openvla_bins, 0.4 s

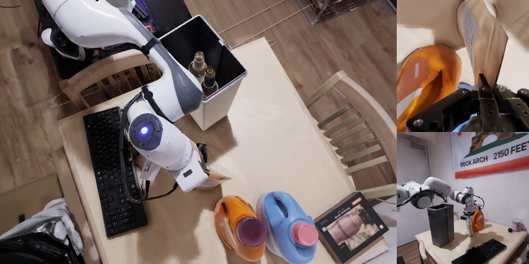R 19 117 827, 33 35 88, 27 -93 26, 4. Camera 1023, -1 -27 -96

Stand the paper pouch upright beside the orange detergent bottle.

128 128 128 128 128 128 0
